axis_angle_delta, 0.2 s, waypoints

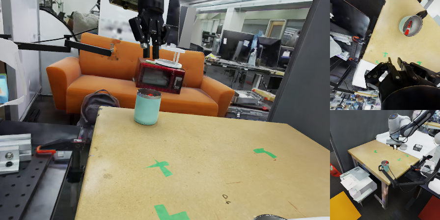R 365 269 260, 11 -30 -95, 86 51 -6, 30. Camera 264 -366 340, 25 90 -35, 97 -19 18

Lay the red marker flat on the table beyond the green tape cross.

position: 1.7 5.0 -2.5; rotation: 0.32 0.02 -0.95 15.2; gripper: 3.0
